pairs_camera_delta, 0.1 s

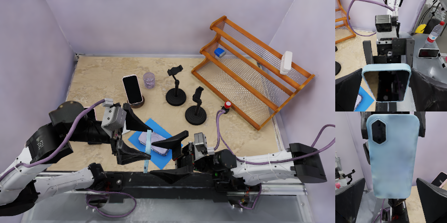R -37 138 620, -86 -32 -40, -1 -77 63, 89. L -54 85 559, 99 9 9, -2 80 -60, 75. Camera 957, 1 -48 -88

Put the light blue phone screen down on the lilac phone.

R: position x=-9 y=-12 z=-15 rotation rx=+0.1 ry=-1.4 rz=+1.3 grip=+1 | L: grip=-13
